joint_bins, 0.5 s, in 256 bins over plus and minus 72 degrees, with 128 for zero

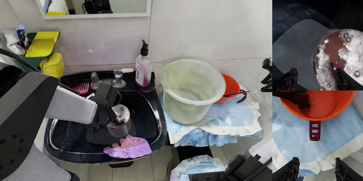R joints -51 137 118 -80 -25 -111, 330 -513 159, 24 38 -89, 85 -53 0, 46. L joints -23 92 27 -3 -16 -55, 271 158 75, 43 9 -90, 52 -84 17, 49. Camera -52 52 667, 61 -6 -79, -8 -100 1

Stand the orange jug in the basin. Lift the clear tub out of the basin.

132 125 116 145 134 135 126 128 140 128 146 127 129 137
